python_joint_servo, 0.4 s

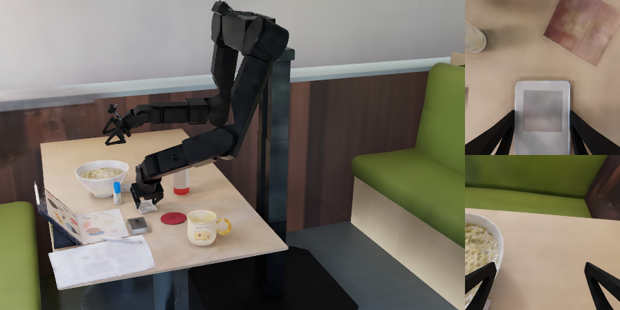R joints -6 8 0 -87 1 1 35, 613 -270 177, 85 -9 -52, -1 -99 16, 99. L joints 28 -12 -40 51 -2 -54 -29, 523 68 16, 6 -42 -90, -99 -15 0, 59. Torso joints 0. Base. Camera 794 1914 879, -29 -89 -34, -95 31 0
right.servo_j([-0.111, 0.142, -0.004, -1.510, 0.019, 0.011, 0.605])
right.gripper.move(0.099)
left.servo_j([0.490, -0.215, -0.690, 0.895, -0.032, -0.935, -0.502])
left.gripper.move(0.059)
torso.move(0.000)
base.move(0.000, 0.000, 0.000)

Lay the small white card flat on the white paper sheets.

left.servo_j([0.414, -0.233, -0.525, 1.116, 0.179, -0.911, -0.861])
left.gripper.move(0.018)
base.move(0.000, 0.000, -0.001)
